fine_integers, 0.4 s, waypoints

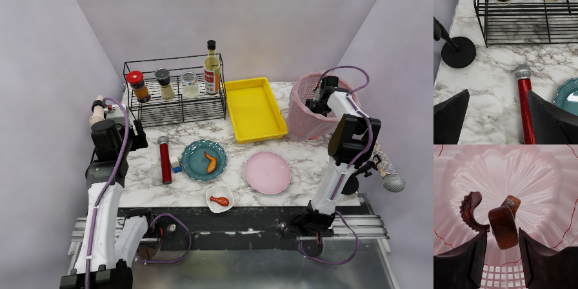R 459 -406 53, 34 -8 -94, -22 -98 0, 43. L 285 343 230, 89 11 -44, 13 -99 0, 72. Camera -113 44 852, 49 -1 -87, -1 -100 0
45904,-40607,5314,30289,-3368,5536,4302,28485,34271,22957,-26030,-1626,-16232,7242

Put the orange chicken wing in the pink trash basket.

46951,-40852,22566,28902,-3228,9778,4304,28467,34259,22947,-26050,-1617,-16210,7310
